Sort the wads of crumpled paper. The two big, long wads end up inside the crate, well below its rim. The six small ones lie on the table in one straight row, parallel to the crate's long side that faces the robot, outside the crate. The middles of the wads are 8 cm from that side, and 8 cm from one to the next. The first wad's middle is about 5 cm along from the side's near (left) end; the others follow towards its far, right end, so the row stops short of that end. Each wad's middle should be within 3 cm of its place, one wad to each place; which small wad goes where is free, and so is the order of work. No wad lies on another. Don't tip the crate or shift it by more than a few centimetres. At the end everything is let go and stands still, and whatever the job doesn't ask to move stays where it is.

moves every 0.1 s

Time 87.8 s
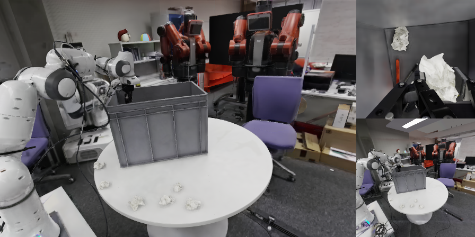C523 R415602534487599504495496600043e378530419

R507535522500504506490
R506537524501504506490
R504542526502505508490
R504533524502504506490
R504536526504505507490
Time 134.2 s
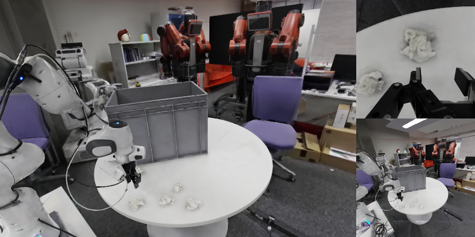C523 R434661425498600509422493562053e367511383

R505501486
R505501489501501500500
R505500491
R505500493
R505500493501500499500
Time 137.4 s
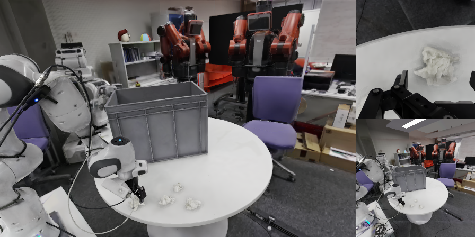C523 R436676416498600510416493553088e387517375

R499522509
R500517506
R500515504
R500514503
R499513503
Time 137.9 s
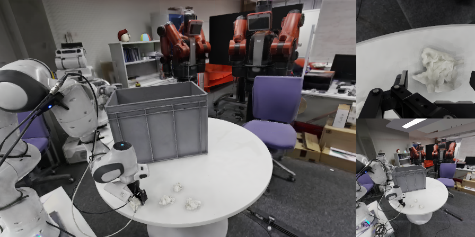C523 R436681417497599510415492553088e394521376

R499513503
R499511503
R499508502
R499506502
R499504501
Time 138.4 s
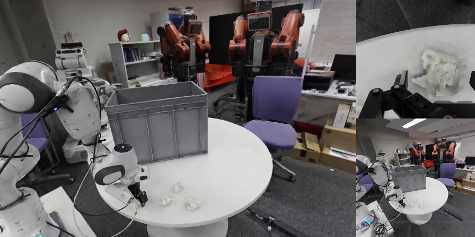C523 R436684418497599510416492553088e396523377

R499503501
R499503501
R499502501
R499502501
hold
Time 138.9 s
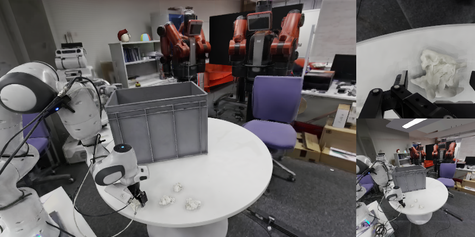C523 R435684418498600510416493553088e396523378

hold
hold
hold
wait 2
R500500500500500500460
R500500500500500500460
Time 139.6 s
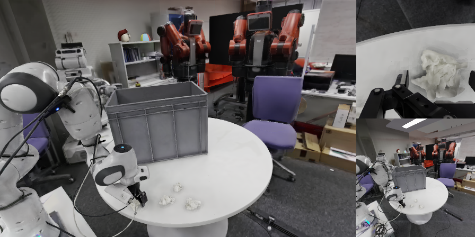C523 R435685418498600510416493553081e396523379

R500500500500500500460
R500500500500500500460
R500500500500500500460
R500500500500500500460
R499500500500500500460
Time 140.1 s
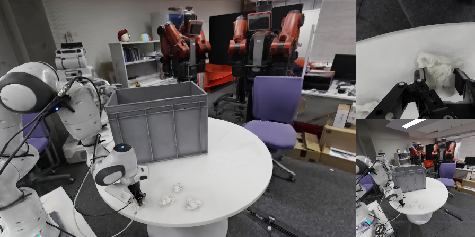C523 R436684418498600510416494553044e396523379

R498501500500500500460
R498501500500500500460
R498501500500500500460
R498501500
R498501500
R498501500
R498501500
R498488500
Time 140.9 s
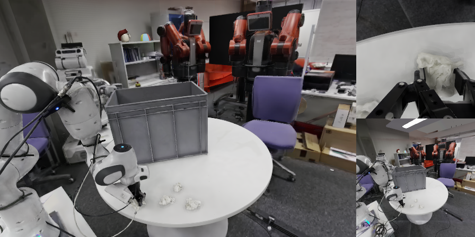C523 R436684418499600510416494553043e395522378

R498475500
R498452499501501501490
R498431493
R502427504498502501490e412460509
R503430515496502500490e415466524
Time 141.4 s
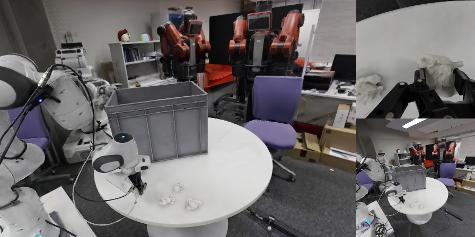C523 R438669425498599517418489557043e386517374

R501449526495502500490
R502467533495501500490
R503482536497502502490
R503491526499502503490
R506495530500502504490
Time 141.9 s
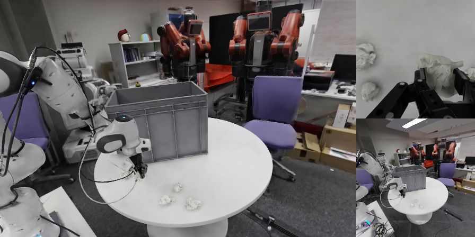C523 R440658437501599514419492558043e375513379

R507498534500503504490
R509499542500503504490
R506499535500502504490
R507500536500502504490
R509501537500503504490
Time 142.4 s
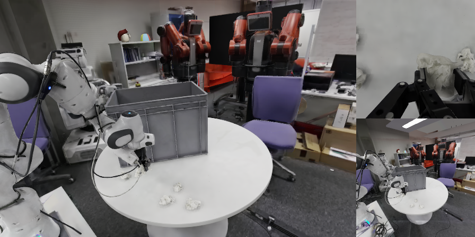C523 R443658452500599516421490561042e385516380

R510501542500503504490
R508501534499502504490
R508504535499502504490
R510507536499502503490
R511509541499503503490
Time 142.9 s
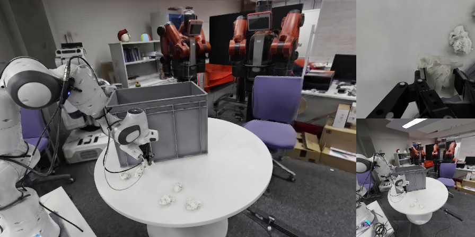C523 R445660465499598518424488563042e393521383

R509508533499502503490
R507518526499502503490
R507529519498502502490
R506536516
R505529514
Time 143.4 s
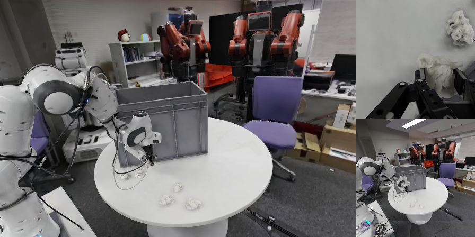C523 R446668474497598517426487566042e401529390

R505526512
R506521509
R507518506
R507515505
R507512505
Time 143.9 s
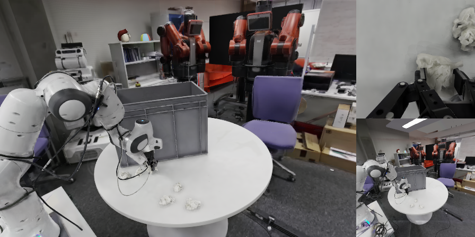C523 R446678476496599517426486566042e407535394

R506509505501501499490
R506507504
R506505504
R506505504
R506504504
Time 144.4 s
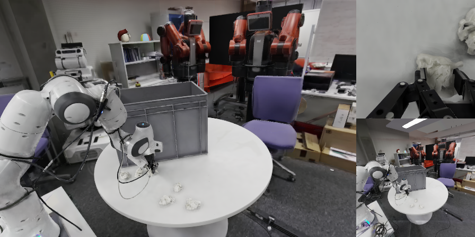C523 R446684477496598517426485566042e409539396

R506502504
R506500504
R505500503
R505500503
R505500503
R505500503
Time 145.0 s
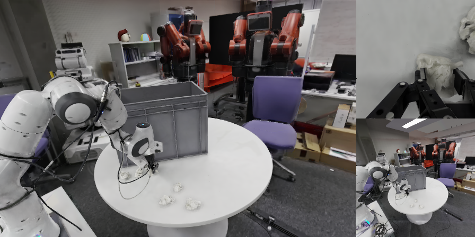C523 R446684477497598517426486566042e409539396

R504500503
R503500502
R502500501
hold
hold
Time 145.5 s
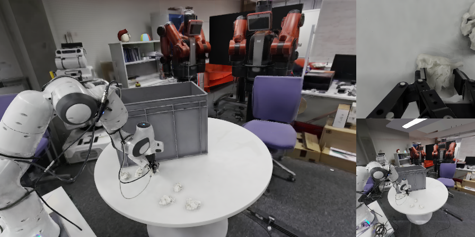C523 R448684478497598518426486566042e409540397

hold
hold
R500499499500500501517
R500499499500500501517
R500487497500500501517
R500475495500500501511
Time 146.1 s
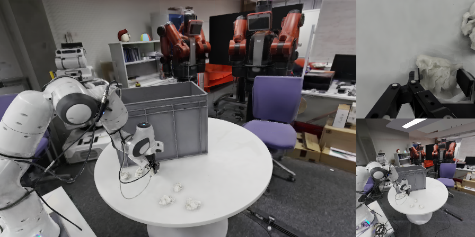C523 R448684478497598518427486566058e409539396

R501453491
R500434486
R502425472497501501500
R502423459495503501500
R503442447492507501500
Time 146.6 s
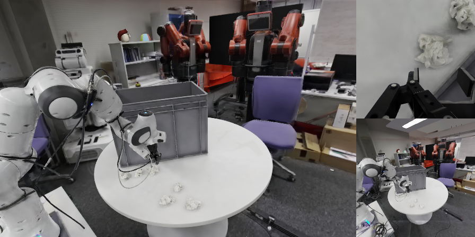C523 R453665475497598520430484570058e403530388

R503461441491509501500
R503476441491511501500
R503487443492512502500
R505493443492513502500
R506495444492513502500
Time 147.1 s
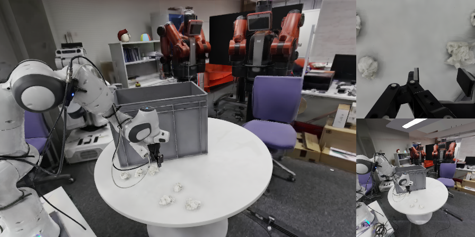C523 R460659458499599512441490580058e396523383

R507496445492512502500
R507497446493511501500
R507497448493511501500
R507498447494510501500
R508499447494509501500
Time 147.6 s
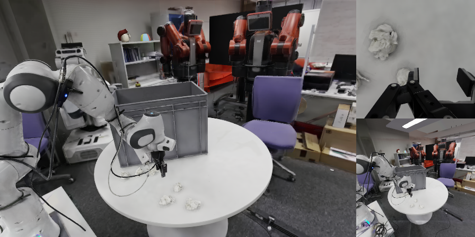C523 R467661441500600507453493588058e396523380

R507499450494508501500
R502498461494506501500
R499498467495504501500
R497498472496503501500
R497498474496503501500
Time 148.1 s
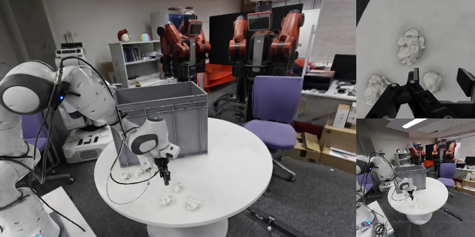C523 R472663429500600504459497591058e396523378

R497498475496503501500
R496498478497503501500
R495498482497502501500
R495498484497502501500
R495498485498501501500
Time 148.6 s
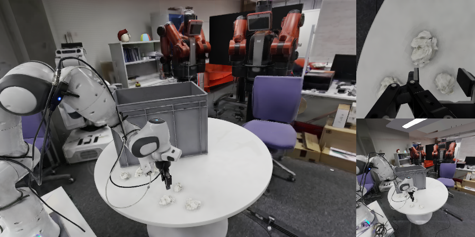C523 R474663424501600502462498592058e397523377

R495498485498501501500
R495498485
R494498488
R493498491
R492498493
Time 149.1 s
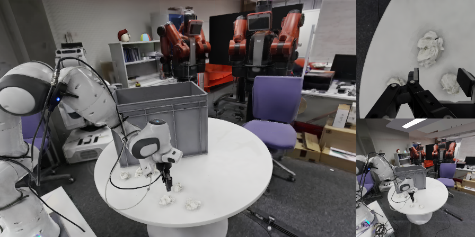C523 R475664421501600501463499593058e397523376

R492498494
R492497494
R492497495
R493496496
R495495497
R497495498
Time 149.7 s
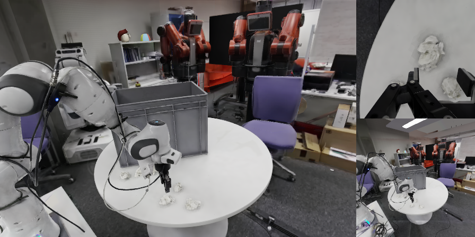C523 R473664420500600501463499593058e397523376

R498495498
R499497499
hold
hold
hold
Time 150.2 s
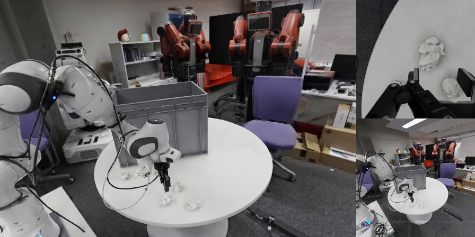C523 R473663419500600500462500593058e395522376

hold
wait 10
R500505501500505500523
R500508501500509500523
R500515500500515500521
R500521501500520500511
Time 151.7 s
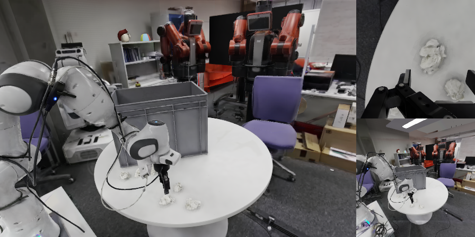C523 R472665418499600500470500595081e396523376

R501531502500521499500
R502537504500519498500
R503534505500514498500
R504532505500509498500
R506527505500505497500
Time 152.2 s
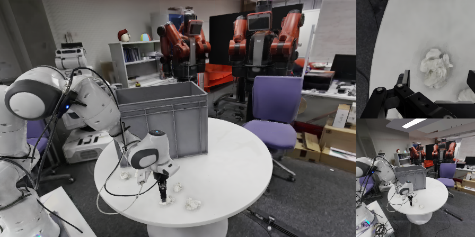C523 R470676418497600500488499599082e402527377

R508523505500503497500
R509519505500502497500
R509516505500502497500
R509514505500502497500
R508513505500501497500
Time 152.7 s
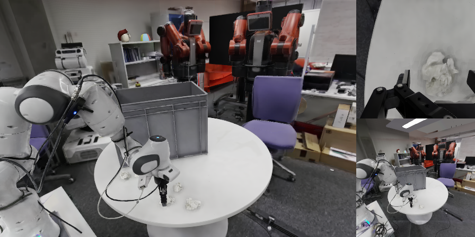C523 R470682418497600501489499599082e406531378

R508513505500501497500
R508513504499501497500
R508511504499501497500
R507508505499501497500
R507506505500501497500
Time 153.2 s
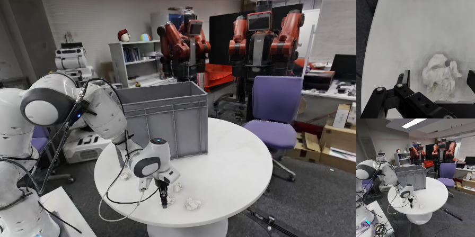C523 R470685418497600500489499599082e408533379

R507504505500501497500
R507503504500501497500
R507503504500501497500
R507503504500501497500
R506503503
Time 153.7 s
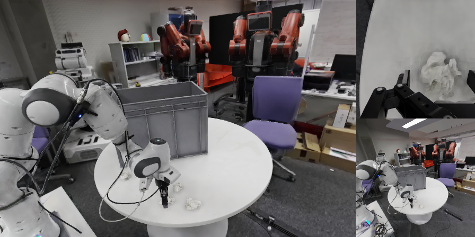C523 R471685419499600500490499599082e408533379

R504502502
R502501501
hold
hold
hold
hold
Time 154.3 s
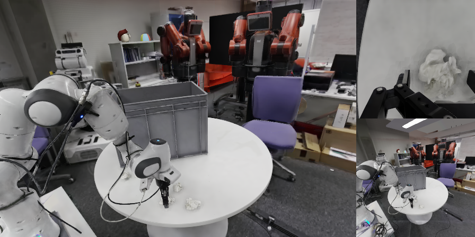C523 R472686419500600500490500600082e409534380

R499499500500500500460
R499499500500500500460
R499499500500500500460
R499499500500500500460
R499499500500500500460
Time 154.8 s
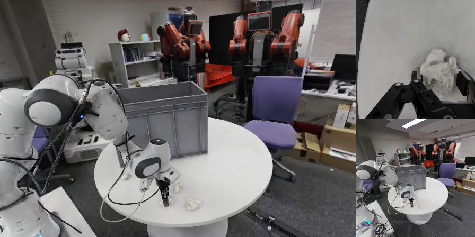C523 R472686419500600500490500600050e409534380

R499499500500500500460
R499500499500500500460
R499500499500500500460
R499500499500500500460
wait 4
R499487500
R499474500
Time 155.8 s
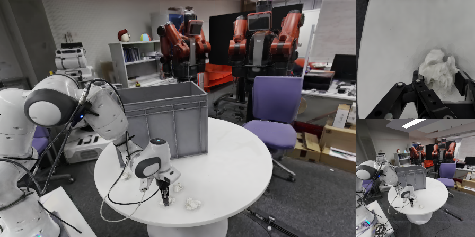C523 R473685419500600501490499599047e408533380

R499451502501497500490
R496432503501495501490
R491428518502491502490
R488433532503487503490
R484453542503486503490
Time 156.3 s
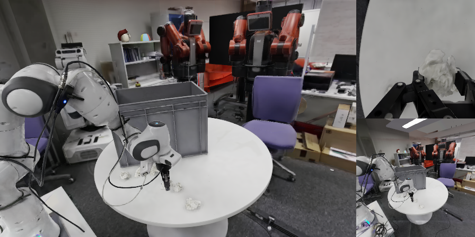C523 R475667425502600504484497599047e399525378

R484471546504486503490
R487484545504487504490
R492492532503491504490
R495495534503491504490
R497497540503490504490
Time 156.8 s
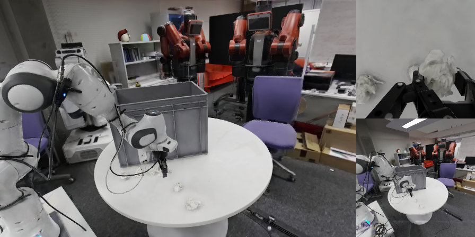C523 R471659440502600507471494596047e395522380

R496498549504489504490
R497499541503491504490
R498500542503491504490
R498501543503491504490
R499502548504489503490
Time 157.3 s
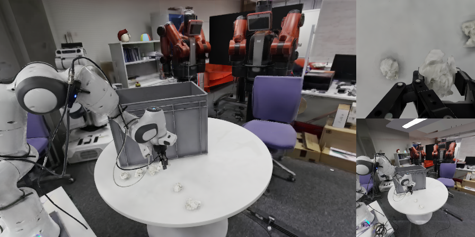C523 R469659456501599512461490592047e399526384

R499502539503491503490
R499506540503491503490
R500510541503490502490
R500512547503489502490
R501511538502491502490
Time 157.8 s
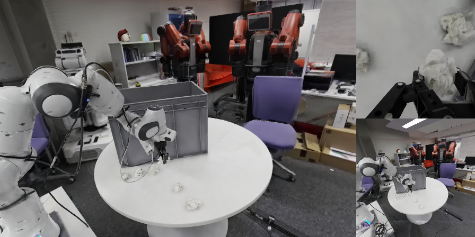C523 R467660469500599515453487587046e403530388

R502521533502492502490
R503531526502493502490
R504538523502494501490
R505533520502495501490
R506531516502496500490
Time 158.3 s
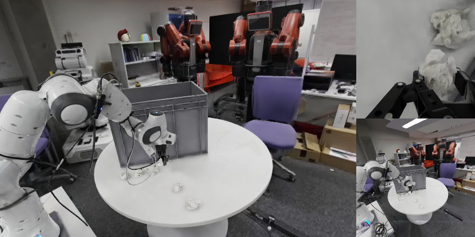C523 R465671478497599516447484584046e409538393

R508527513502497500490
R508524510
R508521509
R507518508
R507515508
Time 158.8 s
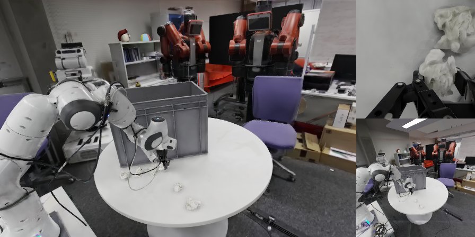C523 R466679480496598517447484583046e413544395

R507512507
R507511507
R507511507
R506511507
R506509507
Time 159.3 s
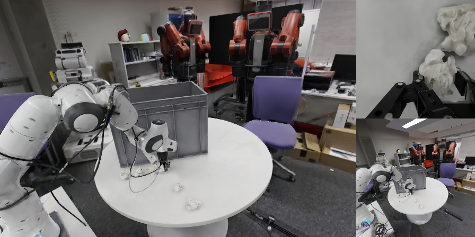C523 R466683480496598517446484583046e414546396

R506506506
R506504506
R506502505
R506502505
R506502505
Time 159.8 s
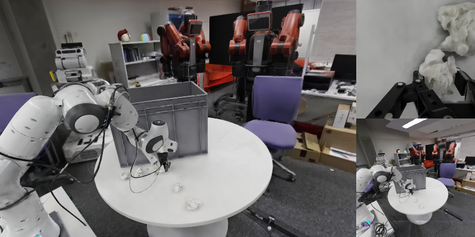C523 R466684481497598517446483583046e415547397

R505502505
R503502503
R502501502
hold
hold
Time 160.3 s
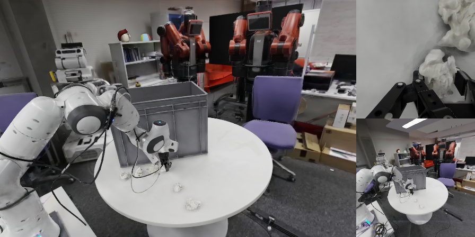C523 R468684482497598518446483582046e415548397

hold
hold
hold
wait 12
R499499499500499500517
R499499499500499500517
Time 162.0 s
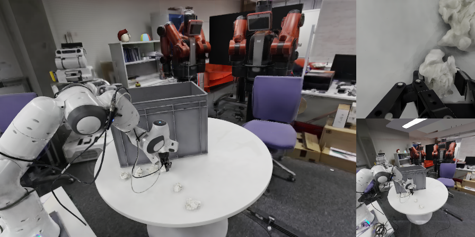C523 R468684482497598518445483582046e415548397

R499488497500500500517
R500477495500500500510
R500458491
R498443486
R499434478498499501500
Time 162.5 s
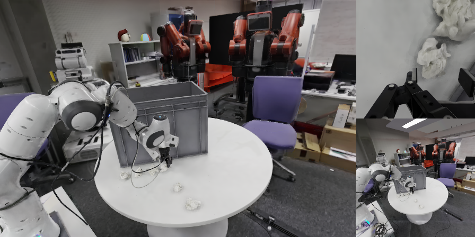C523 R469674482497598519445482582062e412543395

R500432471497499500500
R505448462494498500500
R509465455493498499500
R509481456493498499500
R511494455493498499500
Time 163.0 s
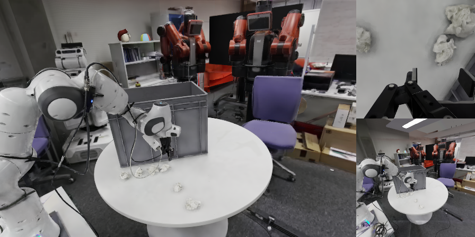C523 R474657470498599513444488582062e405532388

R514501454493498499500
R516504456493498499500
R518507454493497499500
R519508455493497498500
R518508458494497498500
